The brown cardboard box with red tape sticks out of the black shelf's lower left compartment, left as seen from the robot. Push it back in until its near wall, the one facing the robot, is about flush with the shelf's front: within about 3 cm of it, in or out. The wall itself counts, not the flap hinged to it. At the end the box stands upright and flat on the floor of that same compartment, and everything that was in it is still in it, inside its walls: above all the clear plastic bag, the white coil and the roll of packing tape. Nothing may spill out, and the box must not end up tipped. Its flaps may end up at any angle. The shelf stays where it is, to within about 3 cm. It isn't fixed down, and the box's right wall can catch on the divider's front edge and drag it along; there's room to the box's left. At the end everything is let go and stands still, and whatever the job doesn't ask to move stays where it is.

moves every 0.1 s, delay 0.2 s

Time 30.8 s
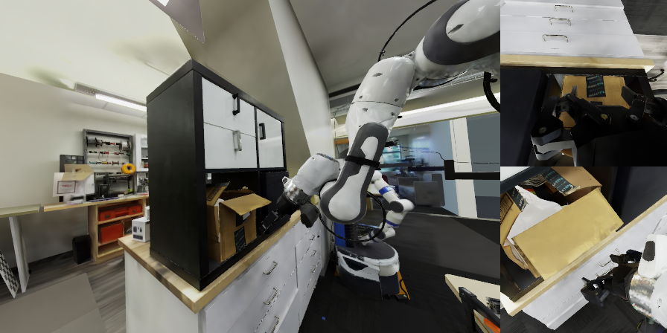C498 R511556397446574540441501419089e608441323

R499502502
R499502502
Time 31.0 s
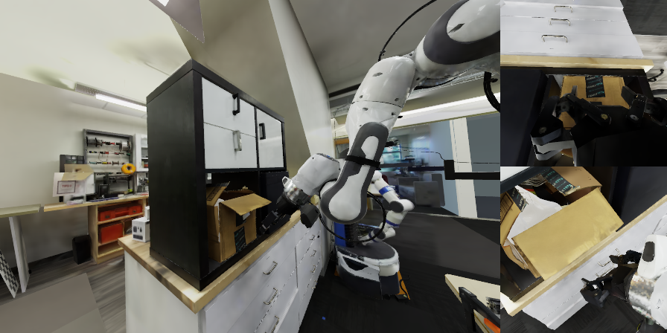C498 R511557397446574540441500419089e608441323

R499502502
R499502502
R499502502
R499502502
R498502502
R498502501
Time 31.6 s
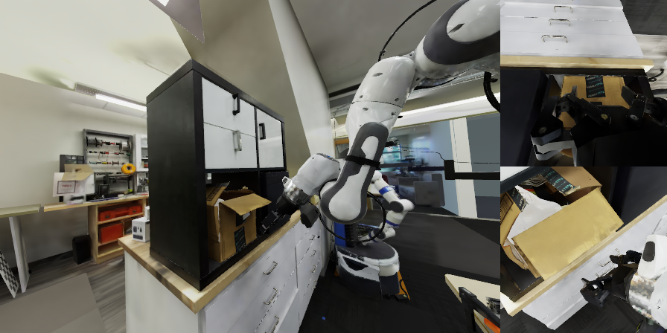C498 R511557397446574540441500419089e608441323

R497501501
R497500501
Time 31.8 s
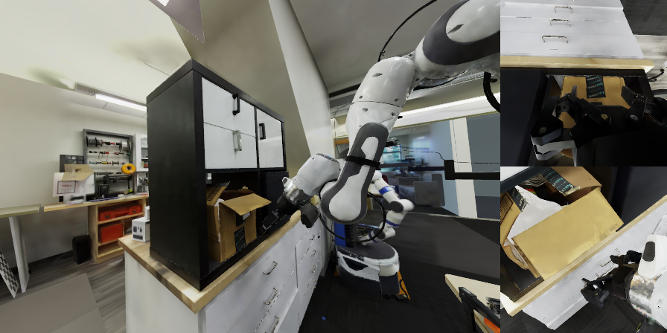C498 R511557397446574540441500419089e608441324

R497499502
R497498502
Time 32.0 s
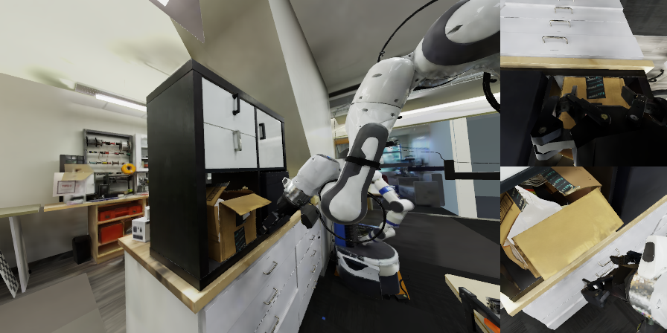C498 R511557397446574540441500419089e608441324

R498499501
hold
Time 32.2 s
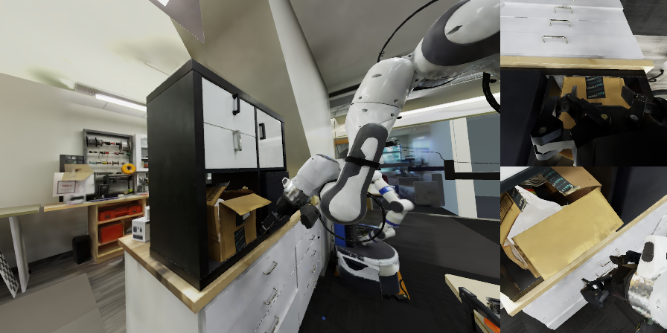C498 R511557397446574540441500419089e608441324

hold
hold
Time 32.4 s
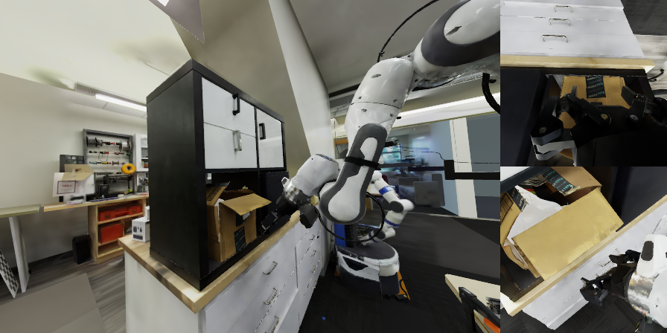C498 R511557397446574540441500419089e608442324

hold
hold
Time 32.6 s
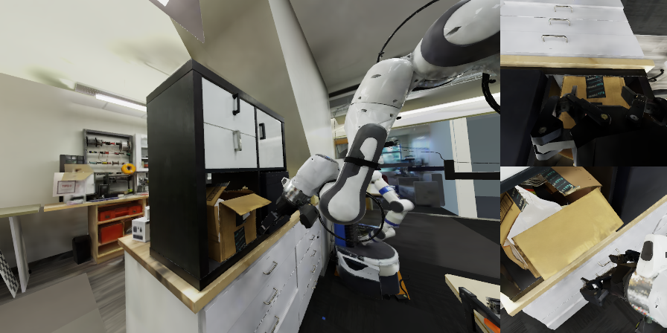C498 R511557397446574540441500419089e608442324

hold
hold
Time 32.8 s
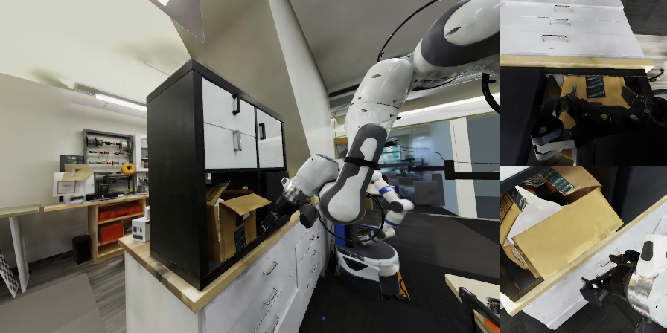C498 R511557397445574540441500419089e608442324

hold
hold
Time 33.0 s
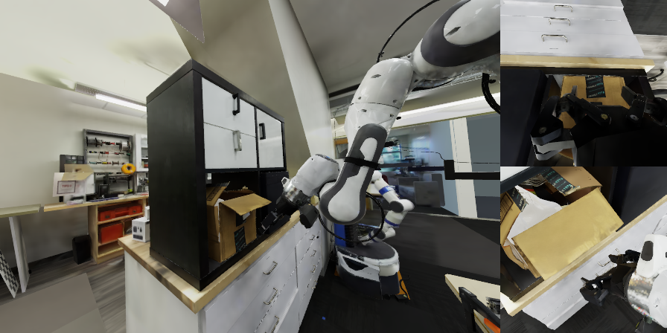C498 R511557397445574540441500419089e608442324

hold
hold
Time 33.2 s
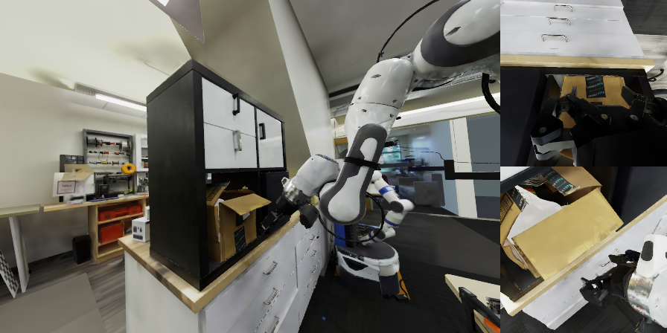C498 R511557397445574540441500419089e608442324

hold
hold
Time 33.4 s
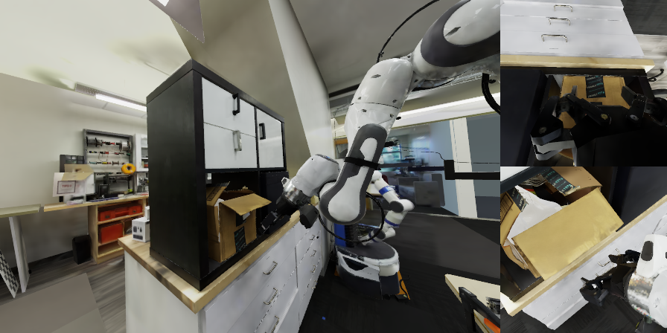C498 R511557397445574540441500419089e608442324

hold
hold
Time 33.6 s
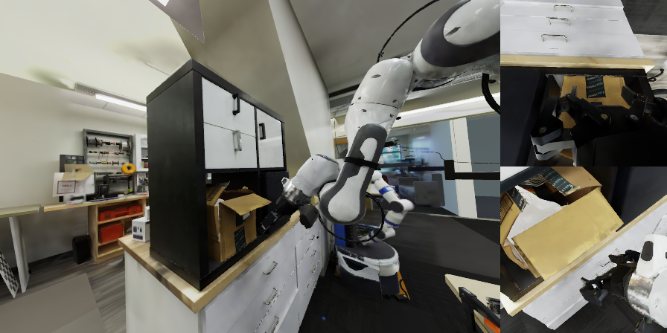C498 R511557397445574540441500419089e608442324

done
